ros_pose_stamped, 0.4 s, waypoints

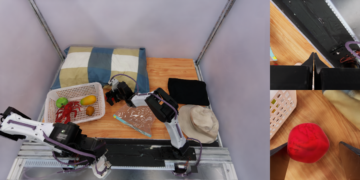R 362 113 30, 46 73 -50, 79 -59 -13, 88. L -25 106 201, -10 -38 -92, -72 66 -20, 0. Camera -149 -38 919, 54 -1 -84, 2 -100 2
right_pose: {position: {x: 0.3617, y: 0.1135, z: 0.0302}, orientation: {x: -0.789, y: -0.359, z: -0.416, w: 0.274}}
right_gripper: {position: 0.0875}
left_pose: {position: {x: -0.0254, y: 0.1060, z: 0.2006}, orientation: {x: 0.378, y: -0.904, z: 0.159, w: 0.119}}
left_gripper: {position: 0.0000}

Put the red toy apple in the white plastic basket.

right_pose: {position: {x: 0.3716, y: 0.1250, z: 0.0305}, orientation: {x: -0.777, y: -0.353, z: -0.440, w: 0.281}}
right_gripper: {position: 0.0877}
left_pose: {position: {x: -0.0254, y: 0.1060, z: 0.2005}, orientation: {x: 0.378, y: -0.904, z: 0.159, w: 0.119}}
